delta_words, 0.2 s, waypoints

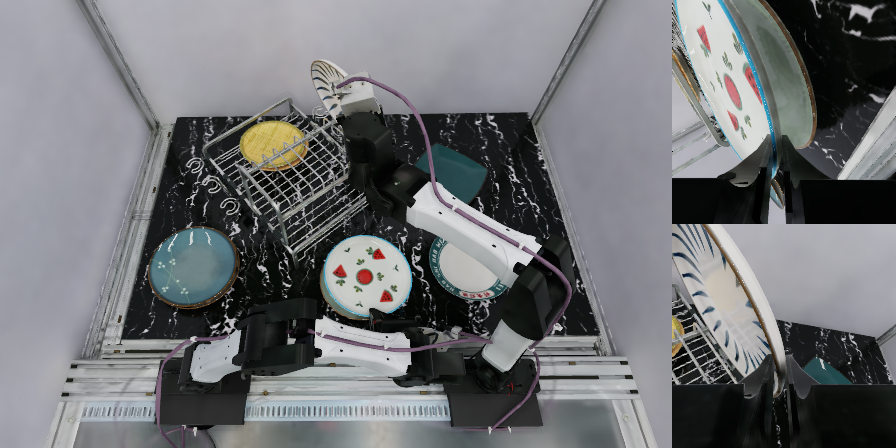R 60 596 590, 5 8 100, 95 -31 -2, 6. L 78 894 292, -3 63 78, 1 78 -63, 6. Camera 963, -1 86 50, 100 1 0

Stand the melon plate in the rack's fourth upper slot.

R left 4 down 25 away 1 tipnear 1 tipright 1 close 6 L right 0 tipaway 0 close 6
